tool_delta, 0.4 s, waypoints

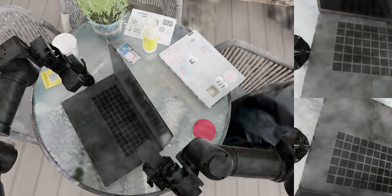R 40 825 75, -32 92 23, 67 5 74, 0. L -183 825 388, 41 91 3, -73 35 -59, 0. Camera 855, 4 93 37, 100 -4 0

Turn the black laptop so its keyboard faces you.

R520535493500504493500 L521500495506500493500
